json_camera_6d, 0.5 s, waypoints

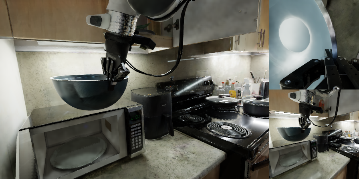R -81 -10 436, -23 88 41, 64 46 -62, 6. Camera 455, -5 -99 -15
{"arm": {"position": [-0.081, -0.010, 0.436], "rotation": [0.734, -0.123, 0.668, 0.639, 0.457, -0.618], "gripper": 0.006}}

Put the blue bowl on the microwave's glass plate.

{"arm": {"position": [-0.064, -0.013, 0.426], "rotation": [0.734, -0.147, 0.664, 0.647, 0.451, -0.615], "gripper": 0.001}}
